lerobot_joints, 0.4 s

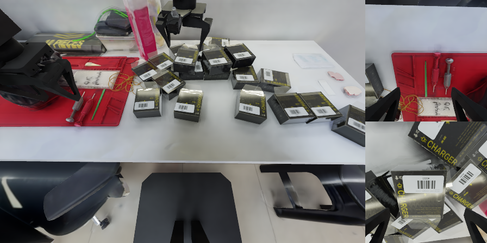R joints -110 0 110 -69 25 75 -49, 611 17 99, 1 -1 -100, 25 97 -1, 99. L joints 128 -65 -118 137 -61 -67 75, 391 291 111, 1 1 -100, 0 100 1, 69. Torso joints 140. Base. Camera 220 24 299, 49 0 -87, 0 -100 0
{"right_j1.pos": -110.3, "right_j2.pos": -0.1, "right_j3.pos": 110.0, "right_j4.pos": -69.3, "right_j5.pos": 24.5, "right_j6.pos": 74.6, "right_j7.pos": -49.3, "right_grip.pos": 99, "left_j1.pos": 128.1, "left_j2.pos": -64.8, "left_j3.pos": -117.7, "left_j4.pos": 136.6, "left_j5.pos": -61.1, "left_j6.pos": -66.7, "left_j7.pos": 75.4, "left_grip.pos": 69, "t1.pos": 140.0, "forward.pos": 0.0, "left.pos": 0.0, "turn_left.pos": 0.0}

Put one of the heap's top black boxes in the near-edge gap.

{"right_j1.pos": -109.5, "right_j2.pos": 0.4, "right_j3.pos": 110.1, "right_j4.pos": -69.9, "right_j5.pos": 20.2, "right_j6.pos": 74.4, "right_j7.pos": -45.6, "right_grip.pos": 100, "left_j1.pos": 128.1, "left_j2.pos": -64.8, "left_j3.pos": -117.7, "left_j4.pos": 136.6, "left_j5.pos": -61.1, "left_j6.pos": -66.7, "left_j7.pos": 75.4, "left_grip.pos": 70, "t1.pos": 140.0, "forward.pos": 0.0, "left.pos": 0.0, "turn_left.pos": 0.0}
